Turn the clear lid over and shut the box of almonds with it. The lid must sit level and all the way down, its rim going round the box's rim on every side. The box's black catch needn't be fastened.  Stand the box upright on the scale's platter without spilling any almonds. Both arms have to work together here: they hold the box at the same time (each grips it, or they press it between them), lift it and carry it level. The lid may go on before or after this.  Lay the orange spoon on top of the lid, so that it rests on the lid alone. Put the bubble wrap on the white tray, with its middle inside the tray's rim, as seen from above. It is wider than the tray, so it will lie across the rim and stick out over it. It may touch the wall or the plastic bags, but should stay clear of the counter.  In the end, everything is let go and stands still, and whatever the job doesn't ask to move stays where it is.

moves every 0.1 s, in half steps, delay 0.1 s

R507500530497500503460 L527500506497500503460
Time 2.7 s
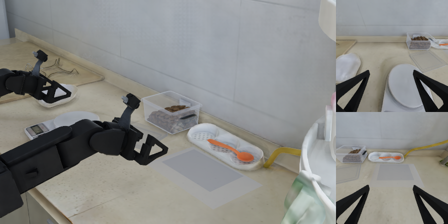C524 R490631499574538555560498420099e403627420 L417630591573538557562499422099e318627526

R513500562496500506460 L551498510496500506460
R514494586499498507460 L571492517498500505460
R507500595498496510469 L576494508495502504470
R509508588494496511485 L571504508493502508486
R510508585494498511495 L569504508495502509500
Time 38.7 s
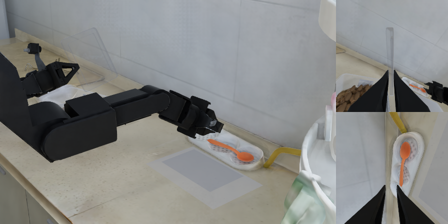C524 R532640538568554550459584465024e442611465 L433605570569487571559453435011e328628525

R503546523499498507500 L466508502468496473500
R494530507499498507500 L464510503472496475500e478500470
R492516501 L467514504470496476500e479498477
R494514501 L470512502472496475500
R494514501 L469514503472494475500
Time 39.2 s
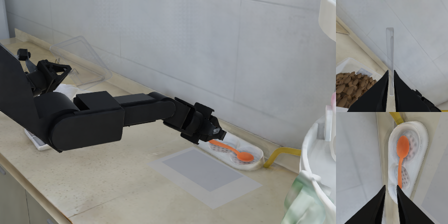C524 R534645542567555550457584466024e445608468 L427607572564492576545424453011e325628517

R494514501e507498492 L471518500470494476500
R496508500e509498490 L471522500468494477500e481496478
R500506496 L474522501468494477500e481496487
R500506496 L478520499473498479500
R496504502 L476524500472496477500
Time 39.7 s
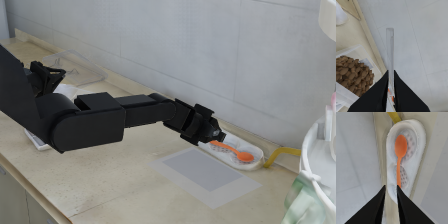C524 R534646542566555551456583467024e446607467 L423611573560500580524405482011e323628510

R496502502 L478532499469494479500
L484534494466494478500e487496486
L487538495467494480500e482498499
L490534493476500485500
L490528493483500492500
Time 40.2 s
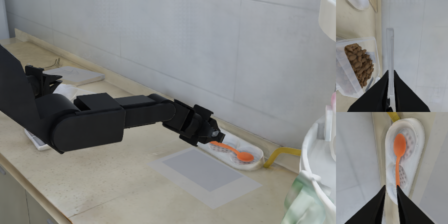C524 R533646542566556550456583466024e446607467 L420615573558508581500400510011e322628506

L490532493491498500500e475498518
L498530486e474500531
Re509496491 L505526482503508507500
Re510496489 L503522488502506505500
R503500497 L504520485
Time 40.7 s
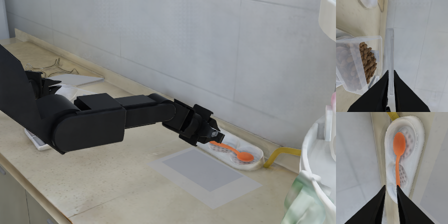C524 R533646542566556551455583467024e447607466 L420619572557510582499401514011e320628509

L503524483e484498527
L502524484e482498532
L502518490502506505500
L502510495
L501506493
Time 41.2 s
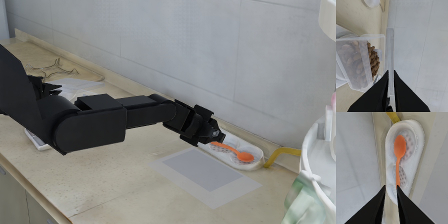C524 R533646542566556550456583466024e447607466 L420622571557511582500401514011e318628512

L501506493
L502504495
L501506493
L500506496
L499504498
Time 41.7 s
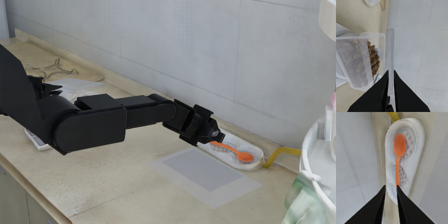C524 R533646542566556551456583466024e447607466 L420622570558511581500401513011e318628512

hold
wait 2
R507512501 L497510499498498501500
R511524506 L497520499499496503500
R511538504 L499526498
R513530510 L500526496e495500513
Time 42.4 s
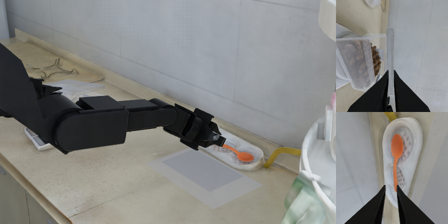C524 R534650542566555551456583467024e448606466 L420623570557511582501401513011e318627513

R510516507 L500516496e495500518
R507516506 L502512495
R508514507 L505510496
R507510506 L505512496
R508506507 L507510492
